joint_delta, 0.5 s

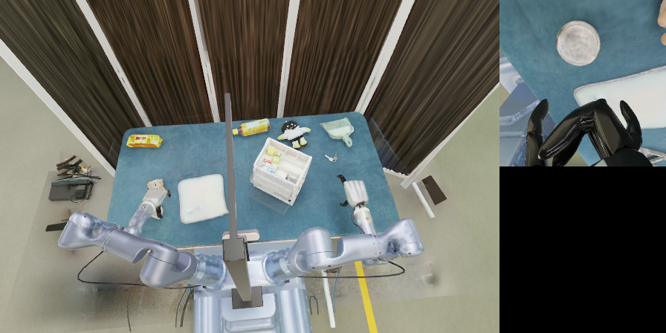R joints 3 -63 1 -93 -89 85 -6, 314 -424 198, 40 40 -83, 89 3 45, 105, tips -16 73 137, -22 164 138, -26 84 88, -42 83 81, -55 84 64. L joints -32 -56 -1 -108 58 46 22, 331 353 100, -18 -35 -92, 97 -24 -9, 98, tips 30 73 133, 45 158 136, 36 81 79, 48 81 65, 66 80 60. Camera -177 -32 1308, 50 -1 -87, -6 -100 -2

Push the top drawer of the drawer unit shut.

L275551459371076373455506t500501500i500499500
